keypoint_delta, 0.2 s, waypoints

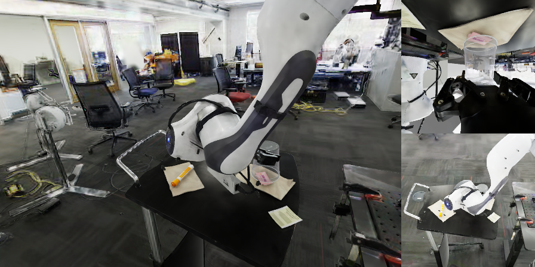R 197 339 572, 81 39 43, -47 0 88, 75. Camera 443, -2 42 91, 100 5 0

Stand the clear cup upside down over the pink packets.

R496508500481504531518506461
